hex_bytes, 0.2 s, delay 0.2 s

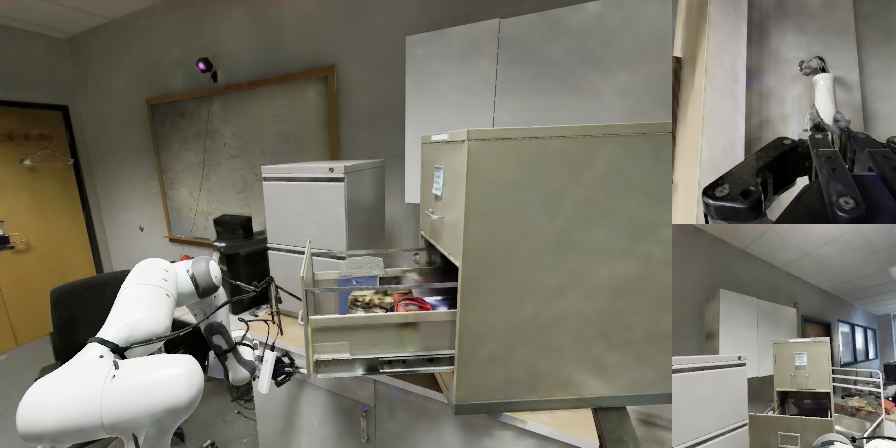R -176 824 1102, 83 39 40, -23 89 -40, 12. Camera 739, -1 22 97, 100 4 0

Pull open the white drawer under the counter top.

89D8B770E749801782FFF
